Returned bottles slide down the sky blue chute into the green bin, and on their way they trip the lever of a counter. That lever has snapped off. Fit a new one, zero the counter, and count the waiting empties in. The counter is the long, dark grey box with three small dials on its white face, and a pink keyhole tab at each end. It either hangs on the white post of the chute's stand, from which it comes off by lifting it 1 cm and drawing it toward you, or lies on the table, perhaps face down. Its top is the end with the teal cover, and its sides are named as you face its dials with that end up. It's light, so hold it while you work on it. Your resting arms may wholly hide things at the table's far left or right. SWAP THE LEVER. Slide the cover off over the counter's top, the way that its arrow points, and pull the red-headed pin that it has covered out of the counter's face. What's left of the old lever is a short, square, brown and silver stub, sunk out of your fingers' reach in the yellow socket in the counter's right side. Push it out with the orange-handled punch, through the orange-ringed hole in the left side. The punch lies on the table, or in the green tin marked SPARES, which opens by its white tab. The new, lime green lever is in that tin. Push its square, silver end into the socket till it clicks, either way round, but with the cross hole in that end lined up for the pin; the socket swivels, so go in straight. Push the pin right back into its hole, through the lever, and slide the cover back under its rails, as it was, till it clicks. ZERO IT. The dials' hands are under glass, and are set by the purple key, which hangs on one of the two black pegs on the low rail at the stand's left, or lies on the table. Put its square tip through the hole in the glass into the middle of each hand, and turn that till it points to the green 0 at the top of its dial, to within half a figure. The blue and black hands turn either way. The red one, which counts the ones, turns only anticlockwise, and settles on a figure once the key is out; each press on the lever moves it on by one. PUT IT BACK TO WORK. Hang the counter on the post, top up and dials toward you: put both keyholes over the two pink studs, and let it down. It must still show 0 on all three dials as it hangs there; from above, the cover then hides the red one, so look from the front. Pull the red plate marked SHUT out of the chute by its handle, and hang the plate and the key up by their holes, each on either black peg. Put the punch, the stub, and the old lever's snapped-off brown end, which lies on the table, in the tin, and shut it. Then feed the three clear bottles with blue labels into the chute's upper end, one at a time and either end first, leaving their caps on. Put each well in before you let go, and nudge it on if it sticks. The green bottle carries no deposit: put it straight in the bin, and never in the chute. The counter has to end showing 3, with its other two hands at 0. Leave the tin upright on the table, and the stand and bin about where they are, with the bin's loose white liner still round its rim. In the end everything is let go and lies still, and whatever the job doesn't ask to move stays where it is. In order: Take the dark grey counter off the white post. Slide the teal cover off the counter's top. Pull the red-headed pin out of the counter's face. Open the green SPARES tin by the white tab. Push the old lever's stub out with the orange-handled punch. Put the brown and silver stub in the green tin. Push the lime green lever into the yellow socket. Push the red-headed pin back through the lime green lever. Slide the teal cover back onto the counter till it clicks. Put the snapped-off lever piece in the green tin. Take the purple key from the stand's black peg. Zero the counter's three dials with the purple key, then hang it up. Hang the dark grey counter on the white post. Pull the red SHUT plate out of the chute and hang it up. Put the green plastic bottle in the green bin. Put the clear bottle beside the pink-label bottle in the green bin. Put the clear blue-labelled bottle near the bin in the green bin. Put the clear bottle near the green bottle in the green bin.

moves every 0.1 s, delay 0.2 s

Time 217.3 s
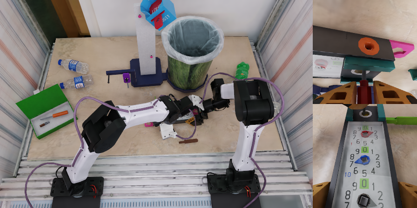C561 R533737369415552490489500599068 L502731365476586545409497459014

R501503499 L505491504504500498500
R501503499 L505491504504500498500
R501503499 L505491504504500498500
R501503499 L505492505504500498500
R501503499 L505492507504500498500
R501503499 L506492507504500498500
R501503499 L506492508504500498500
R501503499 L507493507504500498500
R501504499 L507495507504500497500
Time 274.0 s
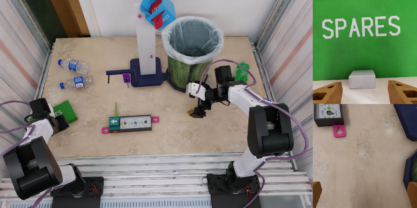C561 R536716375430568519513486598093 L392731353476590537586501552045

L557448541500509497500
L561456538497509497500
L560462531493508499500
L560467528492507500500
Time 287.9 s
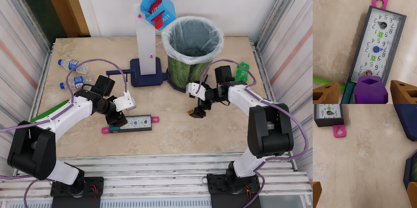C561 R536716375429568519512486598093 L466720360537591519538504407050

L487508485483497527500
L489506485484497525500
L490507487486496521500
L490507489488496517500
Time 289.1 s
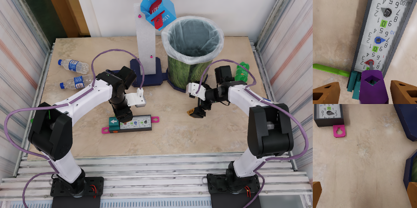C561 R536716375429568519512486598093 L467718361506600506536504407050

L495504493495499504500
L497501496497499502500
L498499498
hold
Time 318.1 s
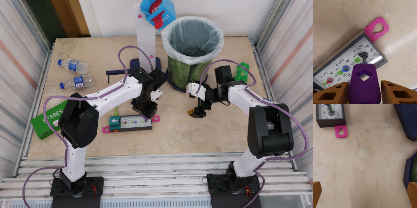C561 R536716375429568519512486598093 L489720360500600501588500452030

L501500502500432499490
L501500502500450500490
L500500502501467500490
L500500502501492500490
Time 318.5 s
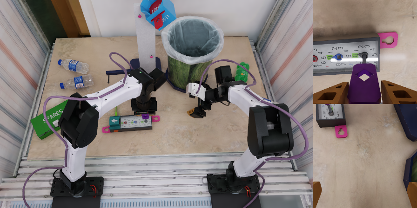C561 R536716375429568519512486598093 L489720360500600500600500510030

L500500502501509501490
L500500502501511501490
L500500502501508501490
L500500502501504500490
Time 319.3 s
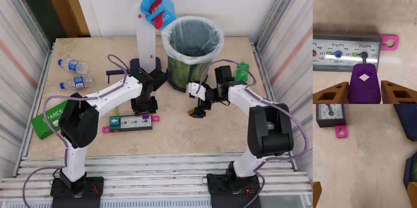C561 R536716375429568519512486598093 L489720360500600500599500516030

L499496501
L499493501
L500490501
L501487501
L501484501
L501481501
L500479501
L500478501
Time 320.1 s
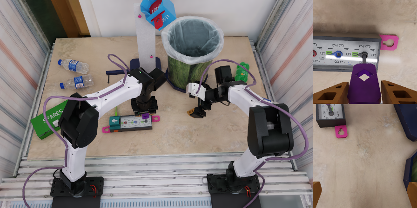C561 R536716375429568519512486598093 L489719360500600501599500515030

L499481500
L499484499
L498487499
L498488498
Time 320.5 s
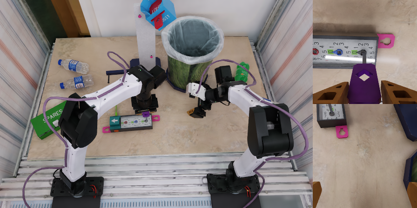C561 R536716375429568519512486598093 L490716361501600501599499515030

L498488498
L498489498
L498490498
L497494498
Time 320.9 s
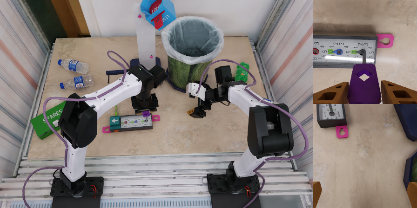C561 R536716375429568519512486598093 L490715361501600501599499515030

L497496498
L498497499
L500497500
L500497501
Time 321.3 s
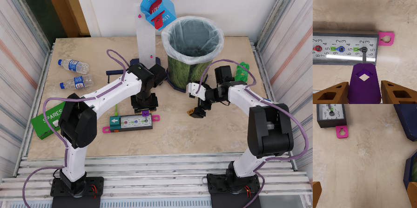C561 R536716375429568519512486598093 L489714360500600500599500515030

L501497501
L501498501
L501498501
L501498501
L501498501
L501498501
L501498501
L489493508501503500490
L478489516502506500490
L459483527503507500490
L445478534504508501490
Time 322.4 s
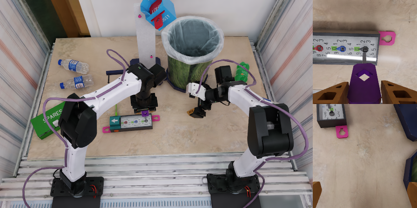C561 R536716375429568519512486598093 L488714361500600500599500514030

L437478536504508502490
L434482535504508503490
L439488531504507504490
L443491528504507504490
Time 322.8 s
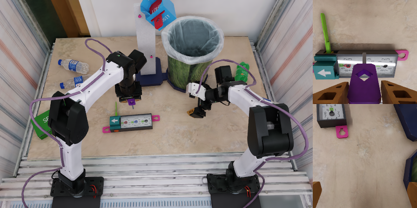C561 R536716375429568519512486598093 L472708372502600504599498513030

L454492524504505503490
L462493522504503503490
L474497521504503503490
L482501522503503503490
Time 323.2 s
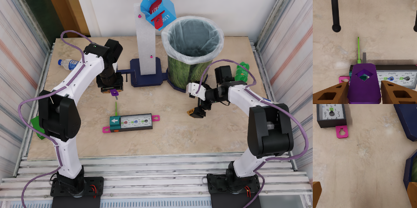C561 R536716375429568519512486598093 L455706382501600507599498512030

L490507522501503503490
L493513522499503503490
L494519515497502504490
L494520507495502504490
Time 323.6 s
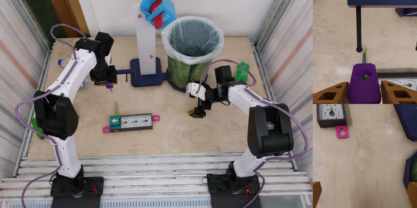C561 R536716375429568519512486598093 L450702388502599514599497511030

L494516503496501503490
L494513503497501503490
L495514503497501503490
L495514503497501503490
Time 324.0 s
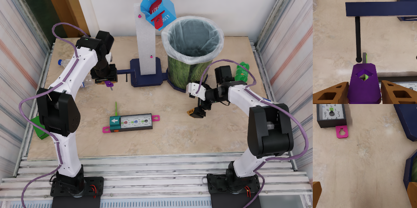C561 R536716375429568519512486598093 L450703390501599513599497510030

L496512502497501503490
L496508502
L498503501
hold
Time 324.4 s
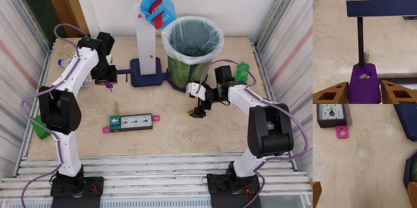C561 R536716375429568519512486598093 L449706390500599510600499510030

hold
hold
hold
L500500502
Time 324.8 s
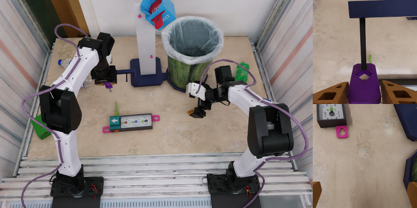C561 R536716375429568519512486598093 L448707391499599510600500509030

L499500504
L499501506
L499503506
L499505505
L499504505
L499504505
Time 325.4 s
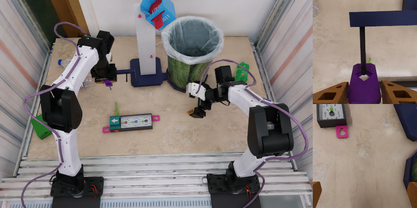C561 R536716375429568519512486598093 L448706393499599511600500509030

L498503505
L498505506
L498506507
L499507507
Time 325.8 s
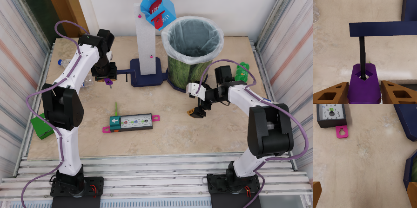C561 R536716375429568519512486598093 L448706395499599512600500509030

L499506504
L499505504
L499505504
L499505506
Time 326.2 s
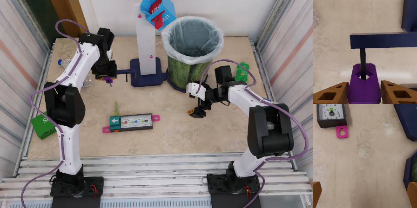C561 R536716375429568519512486598093 L448708398499599511600500509030

L499506505
L499505502
L500504500
L500503498
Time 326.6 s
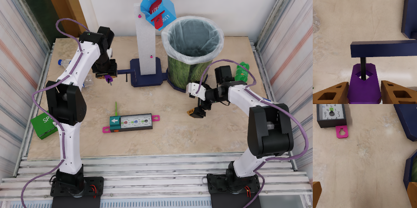C561 R536716375429568519512486598093 L448708400499599512600500509030

L500503498
L500504498
L500504498
L500504498
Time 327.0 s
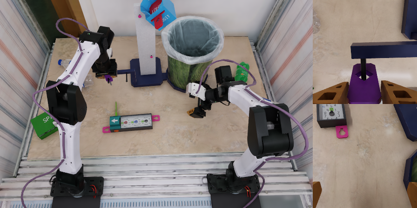C561 R536716375429568519512486598093 L448708400499599511600500509030

L500504499
L500503499
L500502499
hold
hold
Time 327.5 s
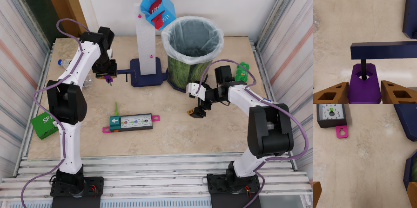C561 R536716375429568519512486598093 L448709400498599510600501509030

hold
R495506495497503492500 L501500499500499500519
R491511490494505483500 L501500499500499500519
R475513479491504474500 L500495498499500500514
R464510472489502468500 L500489497
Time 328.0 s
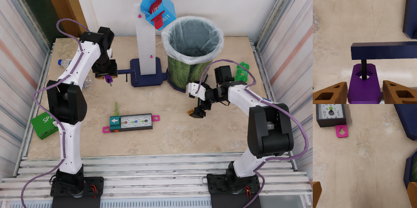C561 R535717374431570519513486598093 L447709400498599510600501509041

R455504476490500465500 L500483496
R452504484490499463500 L501480497
R452513489489500463500 L501480496
R455521487489500462500 L501481496
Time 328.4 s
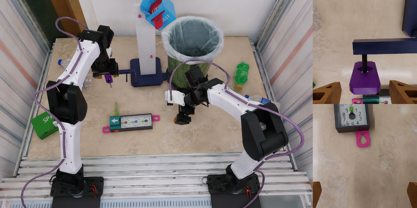C561 R517717365451586508501491600093 L447706400498599510600501509047

R462520485491500466500 L501483497
R466515485494499471500 L501484499
R476513490498501477500 L501490498
R482512495500502482500 L501495497
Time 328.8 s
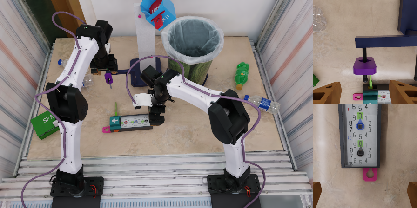C561 R494720363475597499492499600093 L447700400499599511600500509047

R495517497500503485500 L500499494
R503521499500503487500 L501499497
R509519499500503489500 L501499499
R509515499500502491500 L502499499
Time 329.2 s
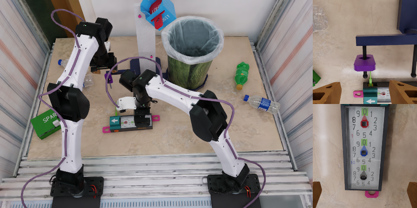C561 R484722361485599498490500599093 L447698400498600510600501509047

R507510500501501492500
R507509499501501493500
R506509499501501493500
R506509499500501493500
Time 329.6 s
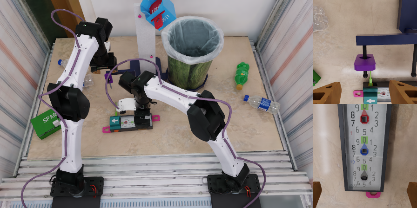C561 R485724361488599498491501600093 L447698400498600510600501509047

R505509499500501494500
R504506500500501496500
R503502500
hold
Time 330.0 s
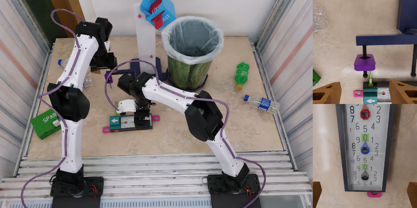C561 R485726361493600498492501600093 L447698400498600510600501509047

hold
hold
hold
R499506500
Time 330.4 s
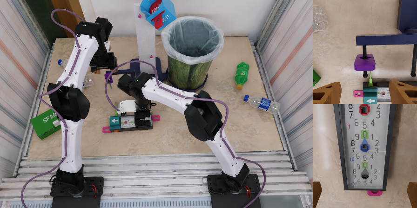C561 R486726361495600499493501600093 L447698400498600510600501509047

R499512500
R499519500500500500500
R499524500
R498522500
R498521501501500500500
R497520502
R498519502
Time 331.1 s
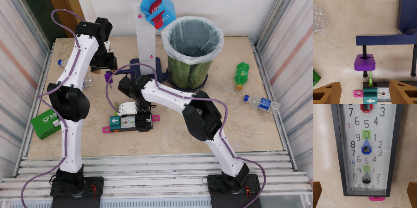C561 R487730360496600498493502600093 L447698400498600510600501509047

R498518502
R499518502
R498517501
R499518501
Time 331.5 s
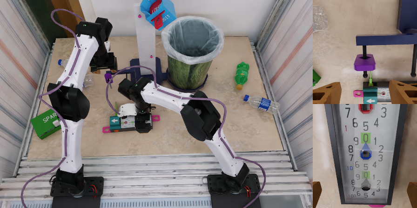C561 R486733360496600499493501600093 L447698400498600510600501509047

R499518501
R499516501
R499513501
R499510501
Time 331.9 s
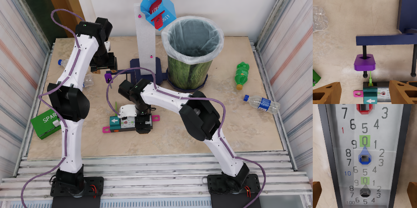C561 R486736361496600499493501600093 L447698400498600510600501509047

R500510500
R500510500
R500508500
R499504501
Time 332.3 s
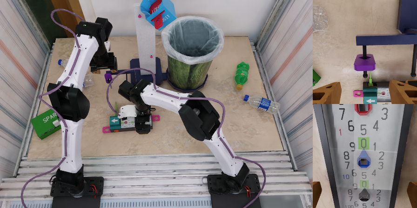C561 R486737361495600499493501600093 L447698400498600510600501510047

hold
hold
hold
hold
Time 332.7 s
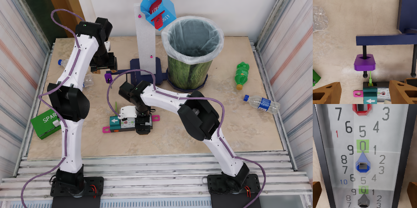C561 R486738361495600499493500600093 L447698400498600510600501510047

R501500499500500500460
R501500499500500500460
R501499500500500500460
R500499500500500500460
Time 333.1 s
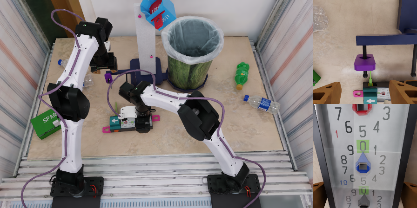C561 R486739361495600499493500600072 L447698400498600510600501510047

R500499500500500500460
R500499500500500500460
hold
hold
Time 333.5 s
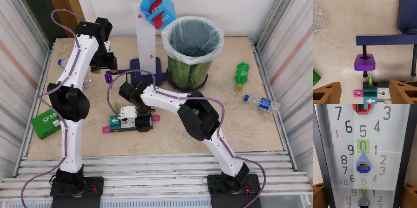C561 R486739361495600499493500600068 L447698400498600510600501510047

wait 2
R502490499 L503493511510503497500
R503481498499500499490 L507486523519507494500
R502468496501499499490 L511474528530512488510
R501456495503498500490 L519454541544517482510
R498443491513496503490 L520441541552519477511
R494432488522493506490 L520437542556519476506
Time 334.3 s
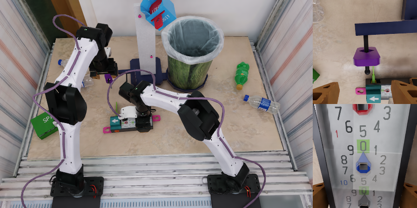C561 R487738360497600499493501600068 L447701395501600508600499505054

R497425485528493509490 L519441539557519476509
R494425488531494513490 L520442538557519477506
R498436501534498515490 L519440536558519479509
R502446512536503516490 L518434533560520480506
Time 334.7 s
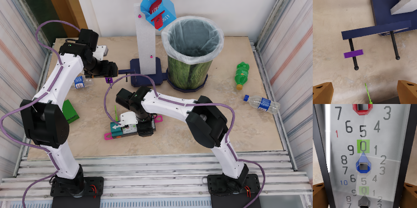C561 R489728352501599512483488598068 L449695394522590536598480490066

R506456523537508517490 L517429529562520482508
R506460531539512519490 L515425524563519483505
R502461538538516523490 L514422519563519485500
R500460543538518526490 L512420513563518486500
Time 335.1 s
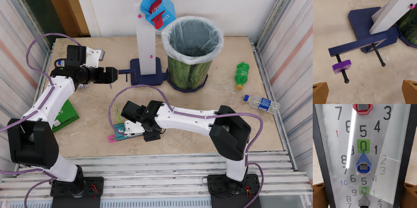C561 R496721349497593537481463591068 L451693394542570558591469472077

R496458547537521529490 L510418506563518488500
R494456549536522532490 L509416500563517489500
R491453550535523535490 L507416494562516490500
R490450549533523537490 L505416489562516491500
